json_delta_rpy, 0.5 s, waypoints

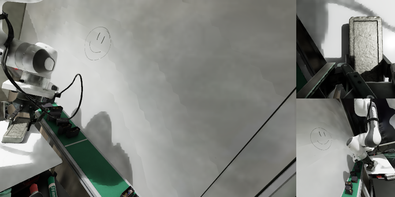R 311 84 69, -22 -33 -92, -84 54 0, 50. Camera 92 -425 511, 91 34 -23, 41 -79 45

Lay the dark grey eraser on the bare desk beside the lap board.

{"arm": {"position": {"x": -41.6, "y": 102.0, "z": 27.2}, "rotation": {"roll": 3.0, "pitch": -2.1, "yaw": -32.0}, "grip": 0.11}}
